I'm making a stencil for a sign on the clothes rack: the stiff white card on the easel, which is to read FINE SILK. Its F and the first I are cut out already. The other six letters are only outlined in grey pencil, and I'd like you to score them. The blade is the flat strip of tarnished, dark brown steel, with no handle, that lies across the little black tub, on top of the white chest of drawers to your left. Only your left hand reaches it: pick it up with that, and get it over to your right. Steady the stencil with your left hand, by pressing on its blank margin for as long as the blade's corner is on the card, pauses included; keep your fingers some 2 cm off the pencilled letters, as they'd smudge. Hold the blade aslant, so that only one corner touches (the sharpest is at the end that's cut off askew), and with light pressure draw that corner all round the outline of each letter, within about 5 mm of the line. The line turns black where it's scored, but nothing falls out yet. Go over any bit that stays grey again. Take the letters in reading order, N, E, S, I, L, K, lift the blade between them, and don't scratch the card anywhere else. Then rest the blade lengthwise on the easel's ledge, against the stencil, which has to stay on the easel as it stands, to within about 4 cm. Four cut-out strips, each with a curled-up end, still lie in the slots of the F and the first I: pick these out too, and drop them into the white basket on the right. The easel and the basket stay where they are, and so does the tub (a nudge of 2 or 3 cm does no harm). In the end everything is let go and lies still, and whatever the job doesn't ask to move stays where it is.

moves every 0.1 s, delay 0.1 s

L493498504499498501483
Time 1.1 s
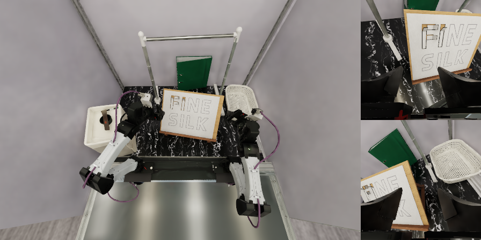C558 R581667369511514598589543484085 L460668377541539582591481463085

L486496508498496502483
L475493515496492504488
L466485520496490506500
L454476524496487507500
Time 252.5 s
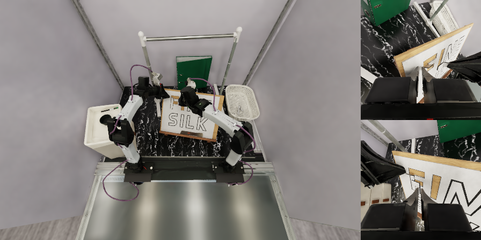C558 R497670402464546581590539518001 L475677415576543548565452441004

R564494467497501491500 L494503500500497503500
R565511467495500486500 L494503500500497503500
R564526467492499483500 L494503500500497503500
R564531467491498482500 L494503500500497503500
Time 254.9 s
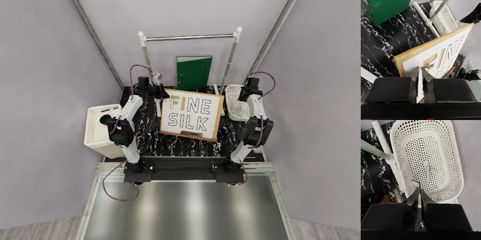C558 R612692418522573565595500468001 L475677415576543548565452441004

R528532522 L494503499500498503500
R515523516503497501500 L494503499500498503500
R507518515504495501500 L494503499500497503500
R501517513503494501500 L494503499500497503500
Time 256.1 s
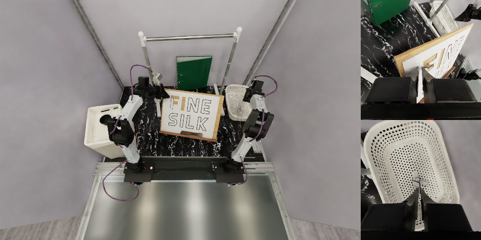C558 R626704425526571566593500464001 L475677415576543548565452441004

R494509501498497502500 L494503499500497503500
R496504500 L494503500500497503500
R497500500 L494503500500497503500
R498499499 L494503499500498503500
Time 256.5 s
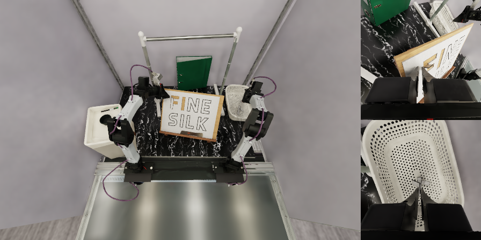C558 R625707426522573565594501466001 L475677415576543548565452441004

R498498499 L494503500500497503500
R498499499 L494503500500497503500
R498499499 L494503500500497503500
R499499499 L494503499500497503500
R499499499 L494503499500497503500
R500498499 L494503499500498503500
L494503500500498503500
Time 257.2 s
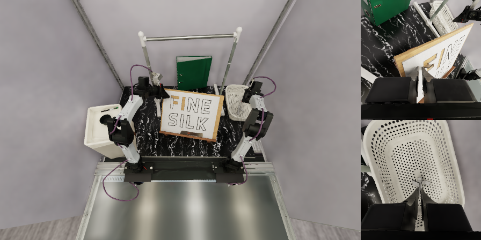C558 R625707426522573565594501467001 L475677415576543548565452441004

L494503500500497503500
L494503500500497503500
L494504500500497503500
L494503500500497503500
R500498500 L494503500500498503500
R500498500 L494503500500498503500
R500498500 L494503500500497503500
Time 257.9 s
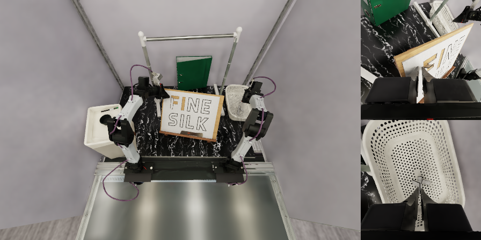C558 R624707425522573565594501467001 L475677415576543548565452441004

R500498500 L494503500500497503500
R500498500 L494503500500498503500
R500498500501500500540 L492501497500497503500
R500498500501500500540 L490498495500497503500
R495495495501499500530 L486492490500497503500
R490491489502498500500 L483487486500497504500
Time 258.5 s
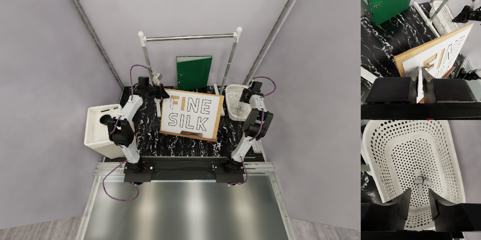C558 R624707425521573565594501467040 L475677415576543548565452441004

R481485481503496499500 L475483478500497503500
R475478476505494499500 L471479471
R466470469506491498500 L461477458
R460466465507489498500 L454476447500503498500
